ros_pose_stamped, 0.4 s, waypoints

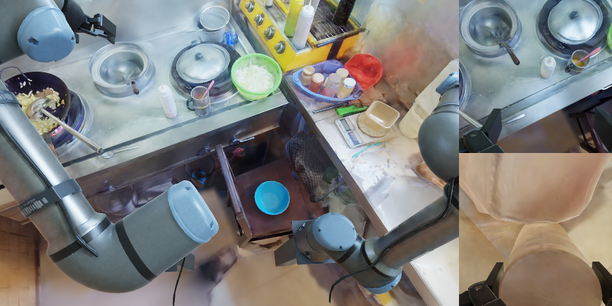R 337 -867 110, 0 0 -100, 30 95 0, 84. L 439 341 546, 46 -5 -89, -9 -100 1, 88. Camera -134 25 999, 46 -2 -89, -5 -100 -1
right_pose: {position: {x: 0.3373, y: -0.8668, z: 0.1099}, orientation: {x: -0.152, y: -0.988, z: -0.001, w: 0.002}}
right_gripper: {position: 0.0839}
left_pose: {position: {x: 0.4393, y: 0.3406, z: 0.5461}, orientation: {x: 0.970, y: -0.045, z: 0.237, w: 0.014}}
left_gripper: {position: 0.0876}

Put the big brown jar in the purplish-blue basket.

right_pose: {position: {x: 0.3247, y: -0.8604, z: 0.2722}, orientation: {x: -0.152, y: -0.988, z: 0.001, w: -0.001}}
right_gripper: {position: 0.0441}
left_pose: {position: {x: 0.4394, y: 0.3405, z: 0.5461}, orientation: {x: 0.970, y: -0.045, z: 0.237, w: 0.014}}
